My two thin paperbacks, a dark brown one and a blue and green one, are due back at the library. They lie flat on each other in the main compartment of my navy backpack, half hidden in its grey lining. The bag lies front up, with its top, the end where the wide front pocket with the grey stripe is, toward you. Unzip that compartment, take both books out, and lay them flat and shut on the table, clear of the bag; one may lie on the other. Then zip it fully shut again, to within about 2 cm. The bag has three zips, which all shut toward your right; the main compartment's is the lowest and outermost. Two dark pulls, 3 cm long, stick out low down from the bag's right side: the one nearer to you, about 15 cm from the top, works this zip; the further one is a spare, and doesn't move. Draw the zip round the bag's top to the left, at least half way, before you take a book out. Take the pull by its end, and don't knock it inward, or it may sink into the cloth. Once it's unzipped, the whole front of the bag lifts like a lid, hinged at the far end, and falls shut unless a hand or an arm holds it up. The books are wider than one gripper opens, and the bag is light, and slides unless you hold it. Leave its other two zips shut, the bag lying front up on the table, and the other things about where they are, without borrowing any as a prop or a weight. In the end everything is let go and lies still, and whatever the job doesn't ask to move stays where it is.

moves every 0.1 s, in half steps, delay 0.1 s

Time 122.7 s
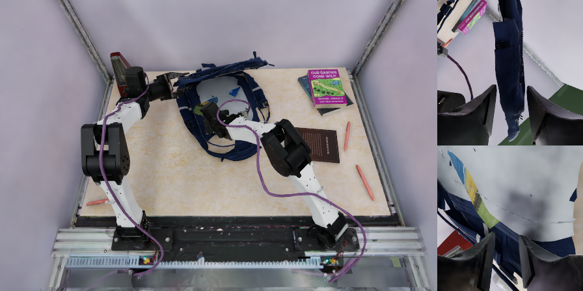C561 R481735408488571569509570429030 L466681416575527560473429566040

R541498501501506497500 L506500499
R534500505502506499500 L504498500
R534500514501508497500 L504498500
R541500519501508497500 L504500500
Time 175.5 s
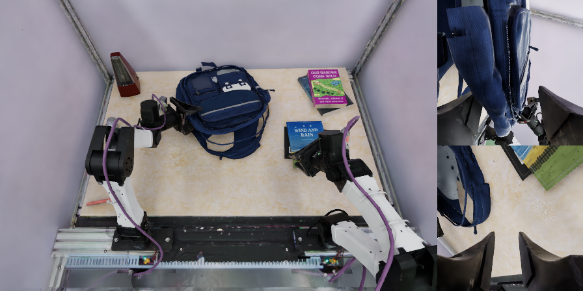C561 R557707350486578561554558439031 L473710398575530559516405528074

R438478528503502467500 L478590471490504528500
R435482527503500467500 L468578465487502523500
R442486523504500469500 L463564463484500517500
R440492520500496470500 L449548459483498511500
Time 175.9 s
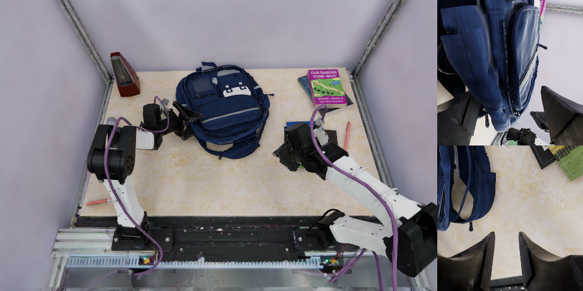C561 R544705353493581558567547443031 L472718395573536558529407521077

R438498519495490473500 L440530455481496507500
R443500516494490476500 L442516454481498503500
R438508512492486477500 L461484464485508510482
R435514505490482476500 L480466470483516520482
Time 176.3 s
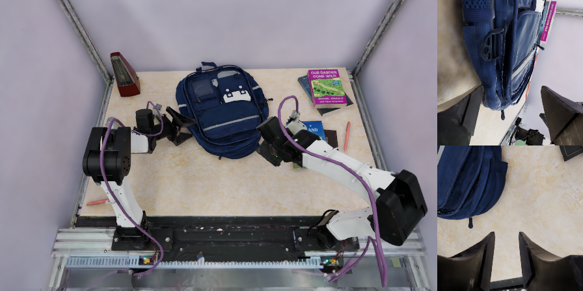C561 R532706356498584554576536447031 L464721392570540559534408522076

R441514504491484478500 L494468471480520522486
R437518504490480476500 L501464479478522527478
R437520501489478474500 L507474474473522530479
R444516500490478476500 L508492469470520529484
